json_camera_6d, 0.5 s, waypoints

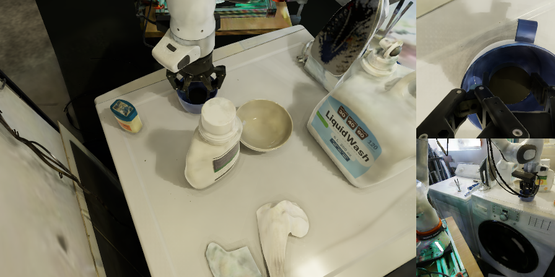R -27 -117 702, 1 46 89, 100 -2 0, 49. Camera 595, -1 -46 -89
{"arm": {"position": [-0.027, -0.117, 0.702], "rotation": [-0.017, -0.889, 0.459, 1.000, -0.020, -0.002], "gripper": 0.049}}

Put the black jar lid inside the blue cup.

{"arm": {"position": [-0.028, -0.131, 0.678], "rotation": [-0.116, -0.883, 0.455, 0.993, -0.108, 0.043], "gripper": 0.060}}
